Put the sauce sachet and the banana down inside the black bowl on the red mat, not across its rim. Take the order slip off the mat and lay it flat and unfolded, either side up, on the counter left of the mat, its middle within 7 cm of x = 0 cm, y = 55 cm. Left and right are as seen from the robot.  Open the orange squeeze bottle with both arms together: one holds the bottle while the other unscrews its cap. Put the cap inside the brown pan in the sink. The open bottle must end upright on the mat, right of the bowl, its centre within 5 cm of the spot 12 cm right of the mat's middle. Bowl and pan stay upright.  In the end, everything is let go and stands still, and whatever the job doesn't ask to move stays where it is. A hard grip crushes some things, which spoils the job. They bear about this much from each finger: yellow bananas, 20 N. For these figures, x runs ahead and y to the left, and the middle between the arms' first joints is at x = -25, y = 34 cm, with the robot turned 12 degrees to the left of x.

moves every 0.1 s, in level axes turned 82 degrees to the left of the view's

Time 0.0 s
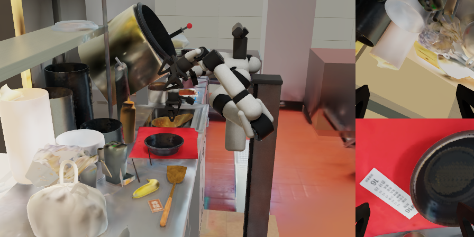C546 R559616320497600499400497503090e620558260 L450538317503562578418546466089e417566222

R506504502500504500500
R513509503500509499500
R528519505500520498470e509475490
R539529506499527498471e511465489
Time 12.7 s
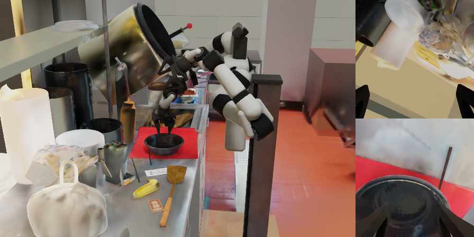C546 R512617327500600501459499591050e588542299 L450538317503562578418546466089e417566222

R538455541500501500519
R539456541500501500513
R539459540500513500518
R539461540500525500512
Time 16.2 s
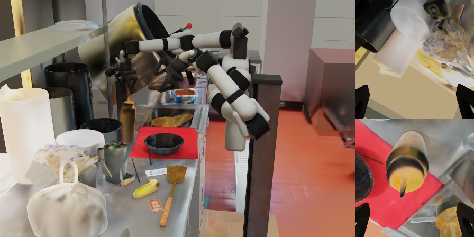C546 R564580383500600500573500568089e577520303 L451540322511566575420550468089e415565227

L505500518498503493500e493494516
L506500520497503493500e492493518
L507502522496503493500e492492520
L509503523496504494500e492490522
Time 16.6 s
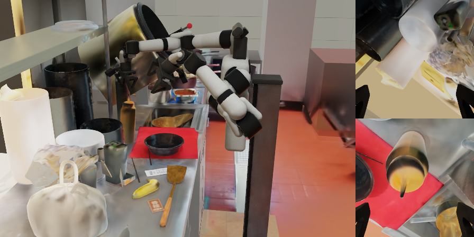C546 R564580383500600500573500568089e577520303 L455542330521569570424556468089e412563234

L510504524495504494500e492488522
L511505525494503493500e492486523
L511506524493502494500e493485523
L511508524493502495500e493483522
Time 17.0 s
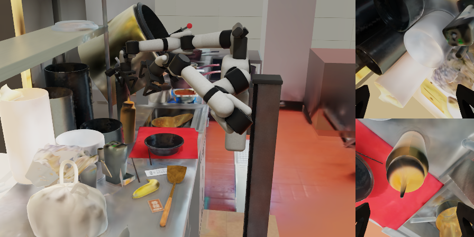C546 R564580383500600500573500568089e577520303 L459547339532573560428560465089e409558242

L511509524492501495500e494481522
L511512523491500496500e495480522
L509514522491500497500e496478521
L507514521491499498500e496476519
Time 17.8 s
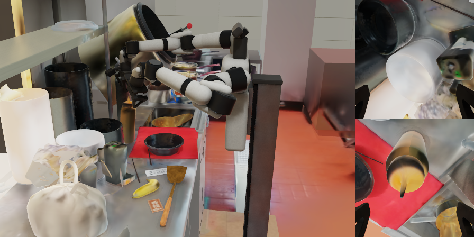C546 R564580383500600500573500568089e577520303 L465563352537585538435553446089e406542256

L492522509491494502500e501472509
L487523506490492503500e502471507
L483524503490491503500e503471505
L483539495487491503500e503475504
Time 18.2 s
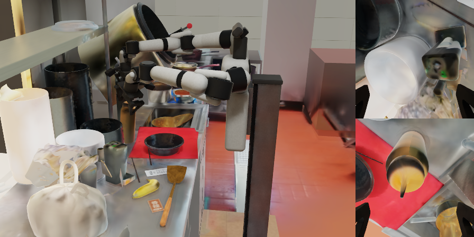C546 R564580383500600500573500568089e577520303 L461570356531590531439544433089e407530259

L478536491488490504500e503475500
L477517494493490505500e506464498
L473522489492489504500e509447496
L470533480489488503500e512429495
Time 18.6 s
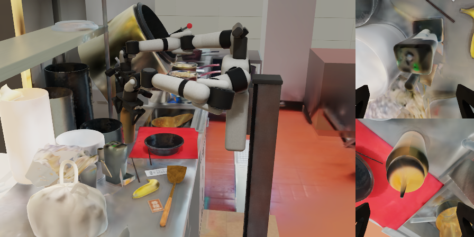C546 R564580383500600500573500568089e577520303 L449581352519595523449530419089e407540256

L468540473487487503500e515409496
L468533472489487503500e517387497
L467528472490487502500e519367501
L468528470490487502500e521350504
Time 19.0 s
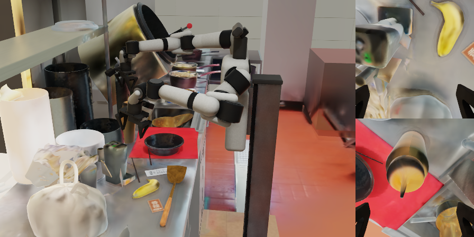C546 R564580383500600500573500568089e577520303 L437591343511598514463517409089e407551248

L468524469492487503500e522335508
L470520469493488503500e523321512
L472523467492489503500e523310519
L474517469494489503500e524300523
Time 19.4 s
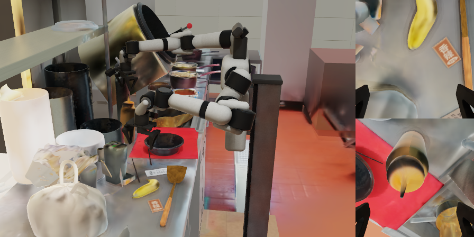C546 R564580383500600500573500568089e577520303 L425598331505600507478508403089e409557238

L478511472496490503500e524290529
L481509475496492502500e524281535
L483508477497493502500e524274540
L487507480497494502500e523267545
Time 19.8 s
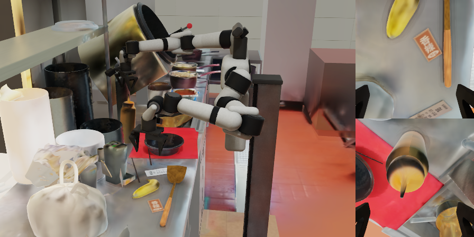C546 R564580383500600500573500568089e577520303 L418600323501600504488504401089e411562230

L490506483497495501500e521261550
L493504486497496501500e519256555
L496502490496498501500e517252561
L499500493495499501500e515248565
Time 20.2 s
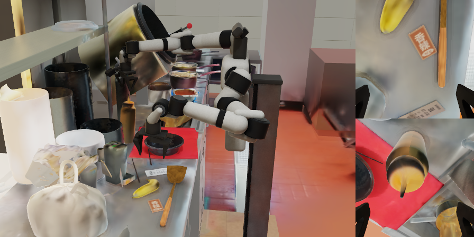C546 R564580383500600500573500568089e577520303 L415602319501600505492505400089e413565226

L499500495495500501500e514247568
L499500495495500501500e514247568
L499500495495500501500e514247568
L499500496495499501500e514247568
L499499496495499500500e514247568
L499499496495500500500e514247568
L499499496495500500500e514247568
L499499496496500500500e514247568
L499498497496500500500e514247568
L499498497496500500500e514247568
L499498497496500500500e514247568
L499498497496500500500e514247568
L499498497496500500500e514247568
L500509500500497500500
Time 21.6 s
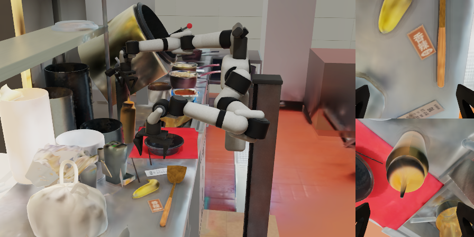C546 R564580383500600500573500568089e577520303 L415603319500600504493504400089e413566225

L500517501500494500500
L501537502501488499488
L500551504501483499488
L501563502500480499480
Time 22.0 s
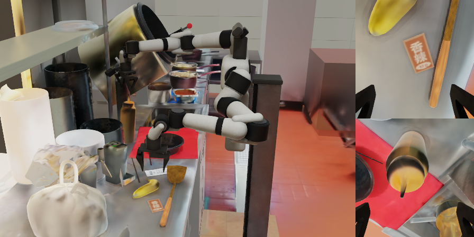C546 R564580383500600500573500568089e577520303 L415617319502600503509503400077e413568225

L500561505501479500487e498510511
L502560505501481500493e497509517
L500552510503481500500
L494531514504488503500
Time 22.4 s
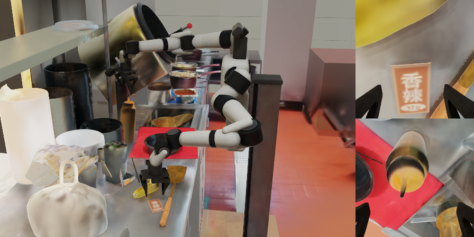C546 R564580383500600500573500568089e577520303 L417645318502600503538502408063e412571230

L494519510502496502500
L495504510e500503506
L495498507e502504501
L498497504
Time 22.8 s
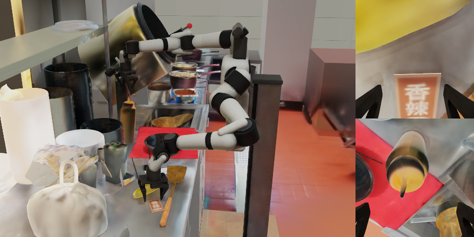C546 R564580383500600500573500568089e577520303 L416650320501600504542503409063e411570234

L498498503
L498498503
L499498503
L499498503
L499499502
hold
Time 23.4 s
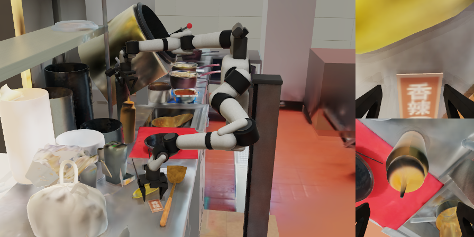C546 R564580383500600500573500568089e577520303 L416650320501600504541503409063e411570234

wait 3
L498503496498500500500
L497507492496500501500
L498509493497500500500
L500509496
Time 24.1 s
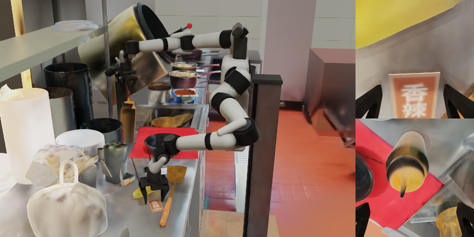C546 R564580383500600500573500568089e577520303 L415652318501600501542501409063e411570235

L499504500
L499502501
L500503499
L499502500
L500503500
L500503499
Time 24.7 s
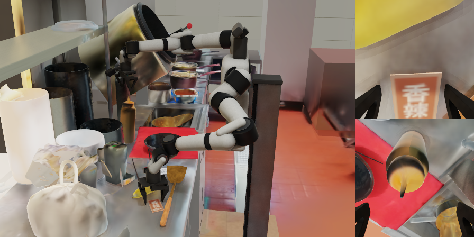C546 R564580383500600500573500568089e577520303 L415652319501600501541500409065e411570235

L499502499
L500502500
hold
hold
L499503499
L499502499
L500502499
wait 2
L499502501
L499504501
L499504500
L499505499
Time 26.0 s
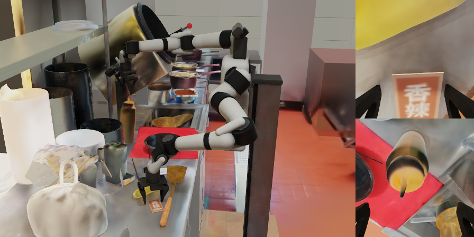C546 R564580383500600500573500568089e577520303 L414652319500600501541501409065e411569236

L500500500
L500500500
hold
hold
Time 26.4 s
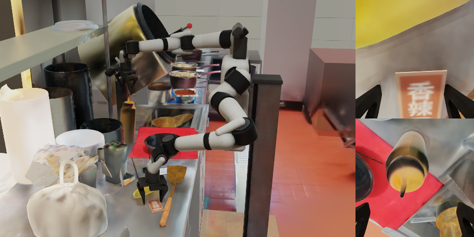C546 R564580383500600500573500568089e577520303 L414652320500600502541502409064e411569236

hold
hold
L501502498
L501503497499500501500
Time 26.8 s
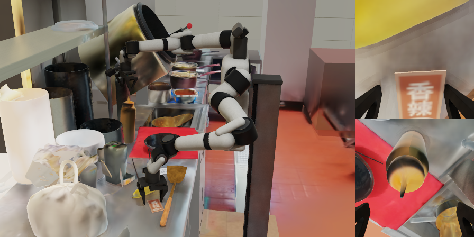C546 R564580383500600500573500568089e577520303 L414652320500600501541501409064e411569236

L501503497
L502502498
L502502498500499500492
L502502498500499500492e502504497
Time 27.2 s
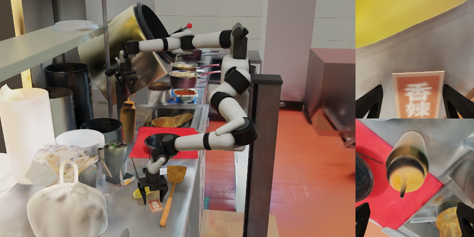C546 R564580383500600500573500568089e577520303 L414652319500600501542500409061e411569236

L501502499500500500485
L501502500501500500485
L501502500501500500486
L500501500501500501491
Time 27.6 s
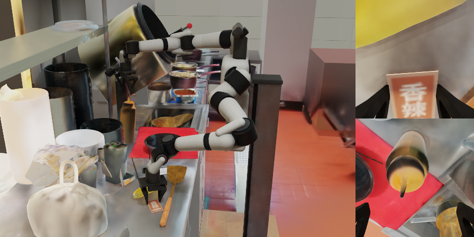C546 R564580383500600500573500568089e577520303 L414652319500600500542500409047e411570236

L501500500501501500492
L501500500500500500492
L501501499
hold
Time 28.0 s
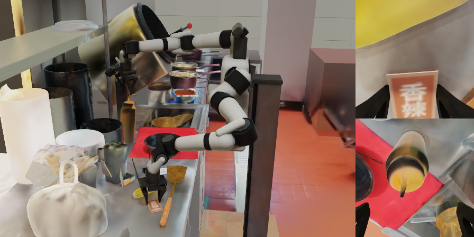C546 R564580383500600500573500568089e577520303 L414652319500600501542500409047e411570236

hold
hold
L501493500
L501485499
L509472508500505500490
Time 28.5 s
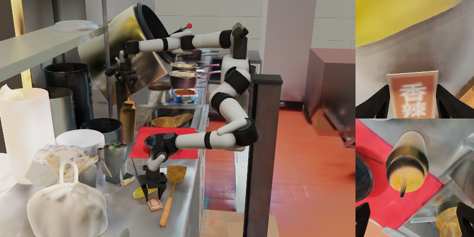C546 R564580383500600500573500568089e577520303 L415649319500600501542501409047e411570235

L517466516500509500490
L534464524500513500490
L544461533501515501490
L555464531501516500490
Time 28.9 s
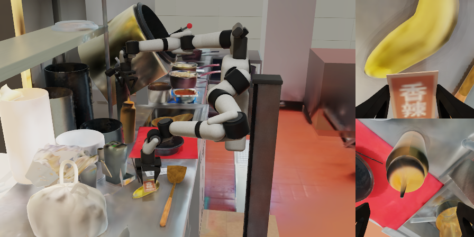C546 R564580383500600500573500568089e577520303 L430637327501600499525498403047e408563245

L554465529502516501490e497471546
L556463527503516502490e507500532
L567463528505516500490
L575467520505516499490
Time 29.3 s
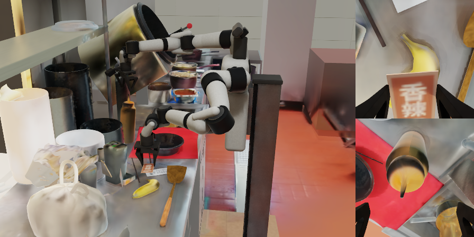C546 R564580383500600500573500568089e577520303 L454629332499600498503498400047e410560259

L569472514504515499490e517509533
L568480504502515499490e518501534
L563480504503514500490
L562485502503513500490
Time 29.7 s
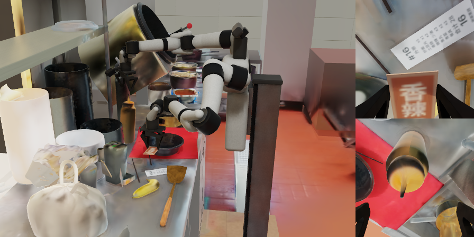C546 R564580383500600500573500568089e577520303 L478623331500600499484499401047e417564269

L565491496501514499490e528501538
L566495494501514500490e532496541
L565493499503514500490
L567499499503515499490
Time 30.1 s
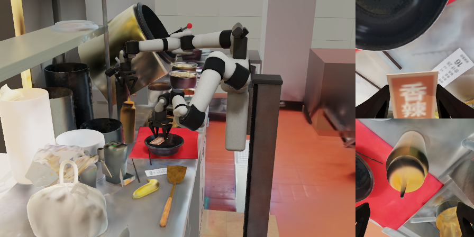C546 R564580383500600500573500568089e577520303 L507622327500600500462500407047e432566285

L567506495501515500490e546502536
L565516495500515500490e549500534
L565518500501515499490
L553533501501514499490
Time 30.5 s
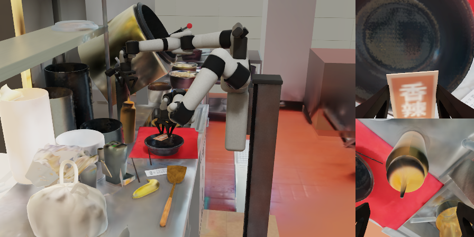C546 R564580383500600500573500568089e577520303 L532630326500600501444501417047e449569296

L544546496500515500490
L524546496499511500490e525508504
L510537498499507500490e514501504
L503522503
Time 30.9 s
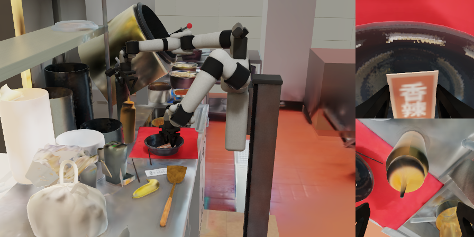C546 R564580383500600500573500568089e577520303 L540647324500600500433500426047e459574297

L501517505
L502509501
L500504501
L500500502
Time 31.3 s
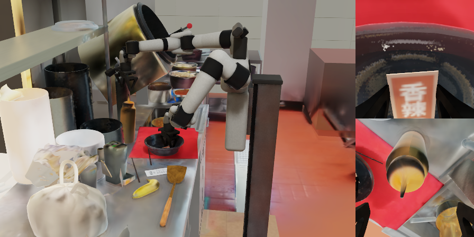C546 R564580383500600500573500568089e577520303 L540650324500600500433500426047e460575296

L500500502
L500500502
L500500502
L500500502
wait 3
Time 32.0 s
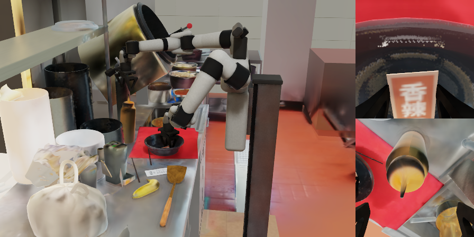C546 R564580383500600500573500568089e577520303 L540650324500600500433500426047e460575296

L500500501500499500514
L500500500500499500512
L500500500500500500509
hold
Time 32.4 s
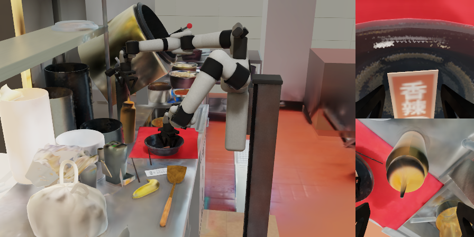C546 R564580383500600500573500568089e577520303 L541650324500600500433500426057e460575296

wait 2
L499492500
L500484500
L499472500
L495466501
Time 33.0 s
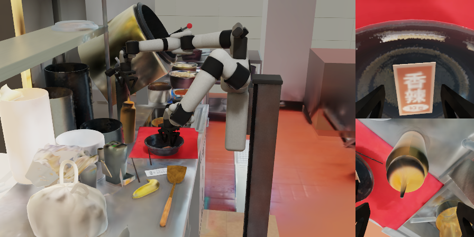C546 R564580383500600500573500568090e577520303 L541643324501600501432501426057e457572297

L476468502e475469507
L458472503e461463501
L439479507501498501500
L433483504
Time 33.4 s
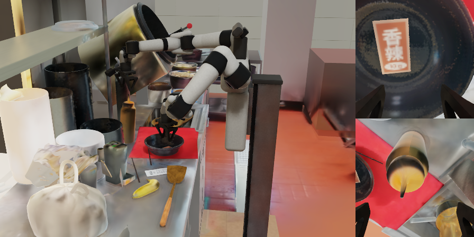C546 R564580383500600500573500568090e577520303 L525632325501600501433501426057e444560296

L430486503500498501507
L430487503500499502507
L431488503500499501507
L432489502
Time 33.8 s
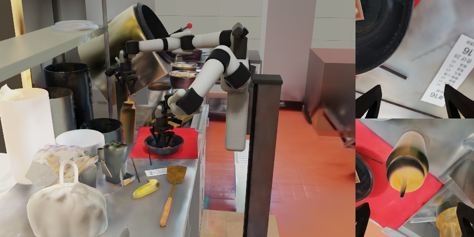C546 R564580383500600500573500568090e577520303 L499628326501600500433501426065e425547284

L431490503500498501506
L431490502e476457464
L432489502500498501505e482458465
L431489504
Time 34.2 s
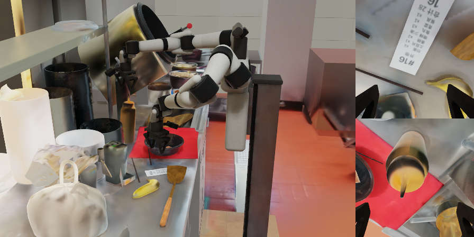C546 R564580383500600500573500568090e577520303 L474624327501600500433501425070e416532271

L429492502
L430492502
L434492503
L438493502
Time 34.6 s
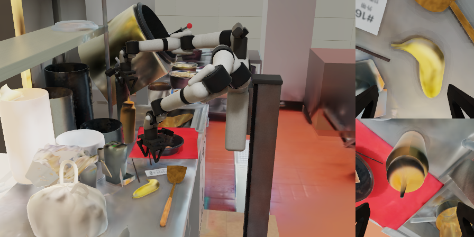C546 R564580383500600500573500568090e577520303 L447622328500600500434500425071e413523261

L457495501
L472496500
L490498500
L497499500
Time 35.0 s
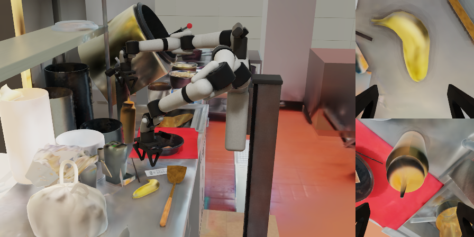C546 R564580383500600500573500568090e577520303 L437621329499600501434500425071e412521258

hold
hold
L500506499
L499513499
L499530498
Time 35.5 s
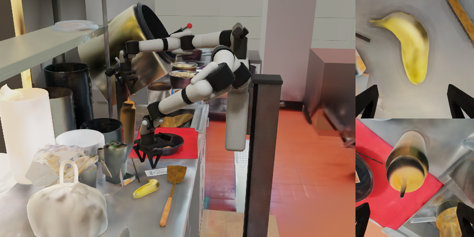C546 R564580383500600500573500568090e577520303 L437624329500600501435501424071e412523259

L501544498
L501550497
L501548495
L502540497
